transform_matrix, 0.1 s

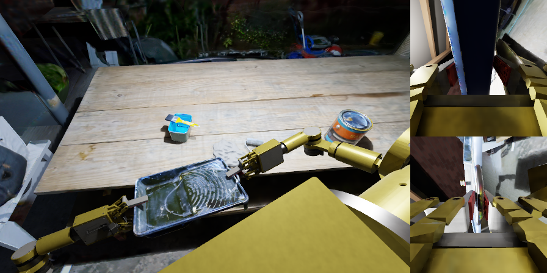R 312 -280 239, 7 98 -19, -39 -15 -91, 13. L 355 18 230, -12 -99 2, -38 3 -93, 53. Base. Head -30 48. Camera 54 -33 858, 57 -31 -76, -48 -88 0
right matrix: 0.917 -0.394 0.067 0.312 -0.137 -0.152 0.979 -0.280 -0.375 -0.907 -0.193 0.239; gripper: 0.013
left matrix: -0.918 -0.378 -0.124 0.355 0.123 0.026 -0.992 0.018 0.378 -0.926 0.023 0.230; gripper: 0.053
base: 0.000 0.000 0.000
head: -0.522 0.836

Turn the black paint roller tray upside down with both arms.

right matrix: 0.842 -0.539 0.036 0.313 -0.127 -0.133 0.983 -0.279 -0.525 -0.832 -0.181 0.239; gripper: 0.000
left matrix: -0.853 -0.509 -0.118 0.356 0.116 0.037 -0.993 0.019 0.509 -0.860 0.028 0.229; gripper: 0.042
head: -0.520 0.835
